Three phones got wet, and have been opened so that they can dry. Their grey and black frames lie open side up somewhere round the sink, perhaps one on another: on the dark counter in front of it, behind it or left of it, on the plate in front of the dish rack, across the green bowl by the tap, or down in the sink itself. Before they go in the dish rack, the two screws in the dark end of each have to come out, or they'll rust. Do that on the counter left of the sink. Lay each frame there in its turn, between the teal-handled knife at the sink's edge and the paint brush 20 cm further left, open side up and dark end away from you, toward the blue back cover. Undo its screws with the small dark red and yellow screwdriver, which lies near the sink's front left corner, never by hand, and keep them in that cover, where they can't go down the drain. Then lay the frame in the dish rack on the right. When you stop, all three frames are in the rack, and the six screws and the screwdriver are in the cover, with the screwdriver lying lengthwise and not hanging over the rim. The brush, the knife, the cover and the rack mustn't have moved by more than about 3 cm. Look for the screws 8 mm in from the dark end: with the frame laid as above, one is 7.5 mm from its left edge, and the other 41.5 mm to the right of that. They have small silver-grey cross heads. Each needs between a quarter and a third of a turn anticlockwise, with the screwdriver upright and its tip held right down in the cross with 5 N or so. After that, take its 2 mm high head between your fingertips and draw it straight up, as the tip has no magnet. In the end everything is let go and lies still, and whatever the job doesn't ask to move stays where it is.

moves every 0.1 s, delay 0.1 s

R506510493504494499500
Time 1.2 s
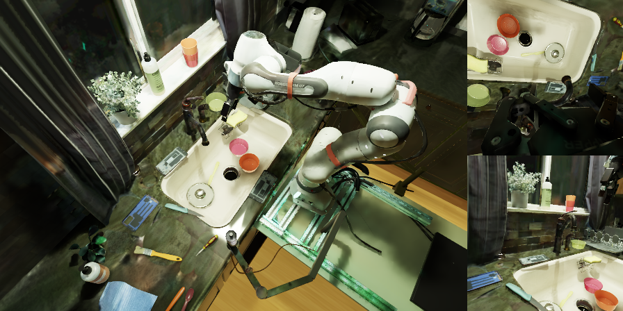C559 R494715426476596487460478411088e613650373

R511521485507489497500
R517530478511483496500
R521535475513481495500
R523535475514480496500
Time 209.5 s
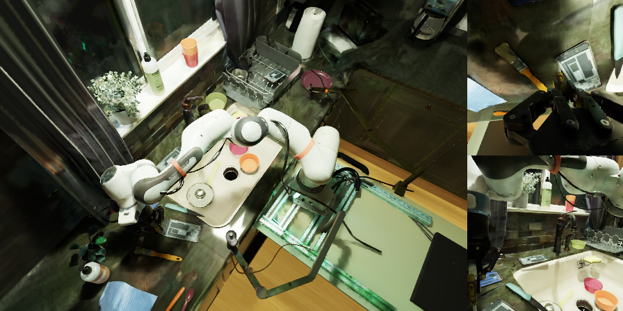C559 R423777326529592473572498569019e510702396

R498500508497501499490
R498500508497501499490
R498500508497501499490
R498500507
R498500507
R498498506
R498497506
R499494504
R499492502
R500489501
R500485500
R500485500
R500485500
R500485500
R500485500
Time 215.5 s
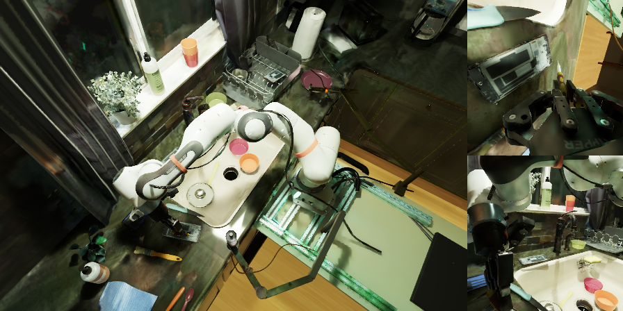C559 R448776322556574462561433458019e513694400

R526510504517521486490
R525511503518521486490
R526511503518521485490
R526511502519520485490
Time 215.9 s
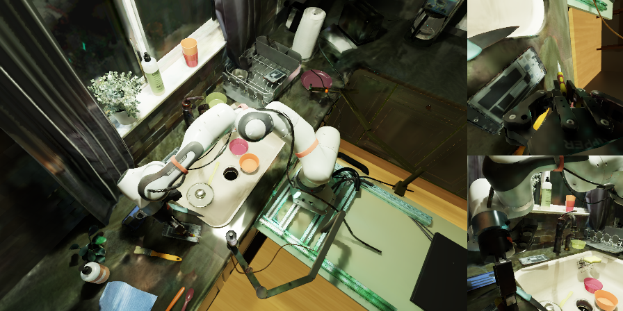C559 R454779322560570461540432439019e514693400

R526511502519520485490
R526511502520519485490
R526511502520519485490
R526511502520519485490
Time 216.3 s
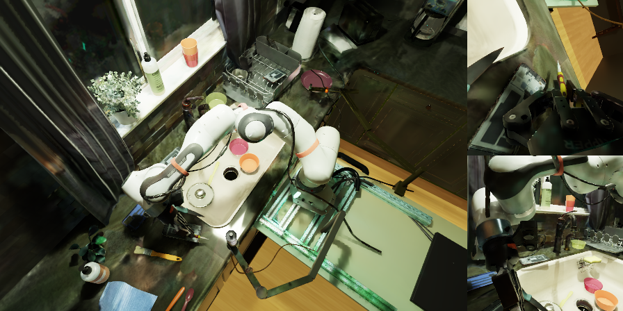C559 R458781322564566460517437424019e514693399

R527511502520519485490
R527511502521518485490
R527511502521518485490
R527511502521517485490
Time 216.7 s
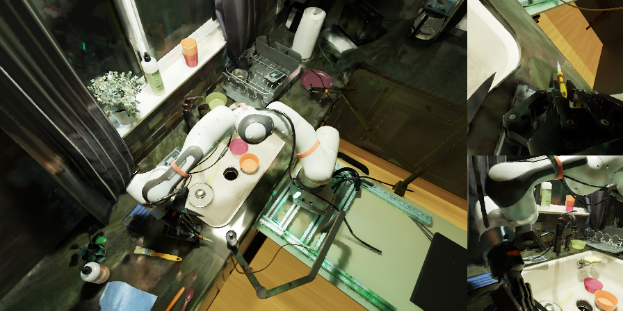C559 R463784321568561459495449414019e514692398

R528511502521517484490
R528511502522517484490
R529510503522517484490
R529510503522516484490
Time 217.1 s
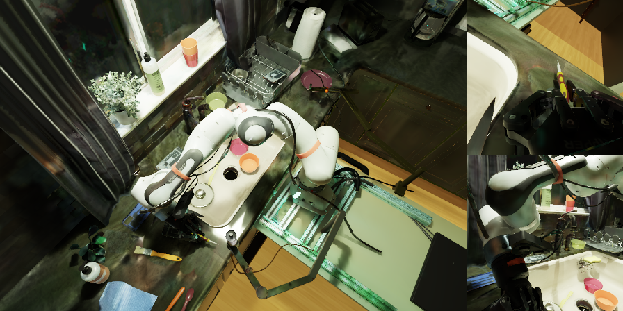C559 R468786320571557458474466410019e514691397

R530509503522516484490
R529510503522515484490
R527509503521513485490
R524508504518511487490
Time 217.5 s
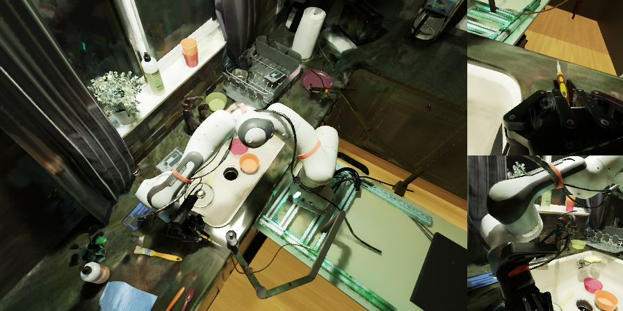C559 R473789320573553458458487410019e514691396

R520508504513507491490
R518508504509504494490
R516509504507503496490
R515508504506502497490
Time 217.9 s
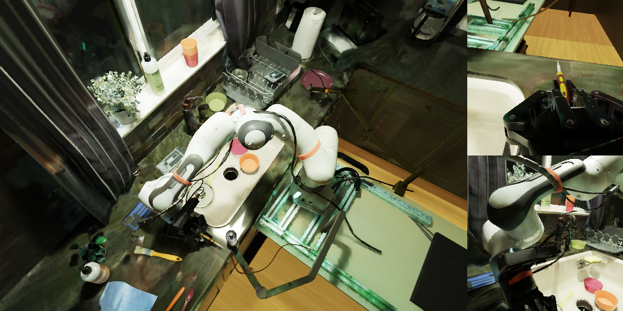C559 R474791320574552458453496412019e514691395

R514508503505502498490
R513508502505502498490
R513508501504502498490
R512507501504502498490
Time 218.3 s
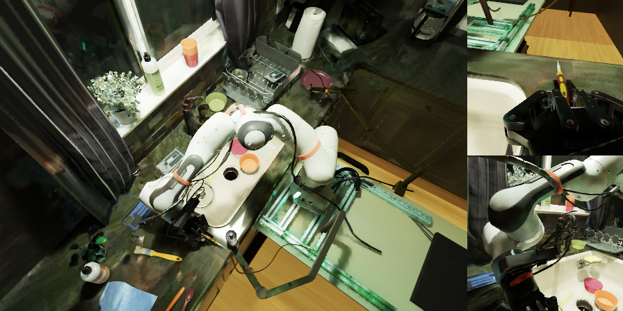C559 R475792320575552458453497412019e514691395

R512506501504502499490
R511506500504502499490
R511506500504502499490
R511506500504502499490
R511504501504501499490
R509502502
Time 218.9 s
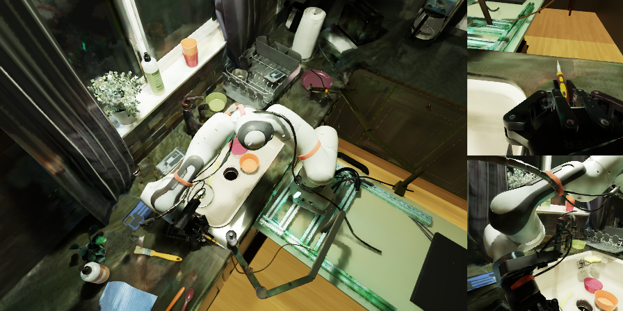C559 R477794320575552458452499412019e514691395

R506499503
R502498503
R500498502
R499499502
